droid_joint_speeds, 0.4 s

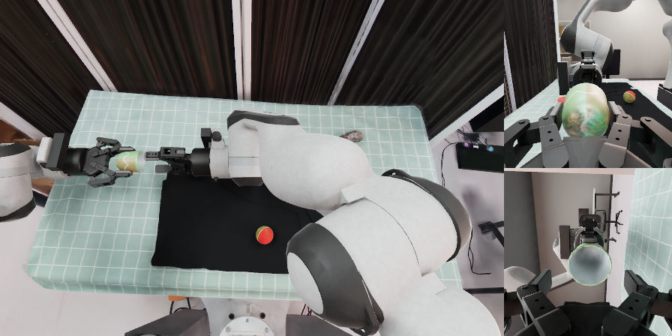R joints 19 45 12 -107 108 109 -111, 489 274 145, -7 100 0, 1 0 -100, 85. L joints 52 47 -16 -104 -52 80 104, 489 341 143, 6 -100 0, -100 -6 0, 53. Camera 210 3 864, 36 1 -93, 5 -100 1

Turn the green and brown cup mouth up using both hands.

[0.04, 0.05, 0.05, 0.09, 0.03, 0.08, 0.02, 0.00, 0.00, 0.00, 0.00, 0.00, 0.00, 0.00, 0.00, 0.85]
